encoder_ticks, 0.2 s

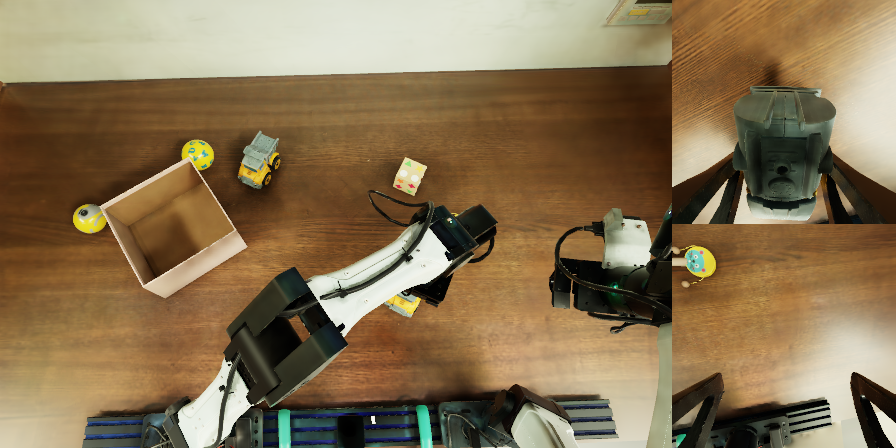R joints -29 62 62 -73 0 -20, 194 -353 196, 26 -14 -96, -15 -98 10, 95. L joints -58 129 106 -68 0 -30, 234 -115 52, -2 1 -100, -44 -90 -1, 56. Camera 71 25 792, 36 -1 -93, -3 -100 0
1718,2759,2755,1220,2043,1817,95,1386,3516,3260,1276,2047,1701,56

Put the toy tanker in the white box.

1718,2759,2755,1220,2043,1817,95,1390,3503,3330,1192,2046,1692,15
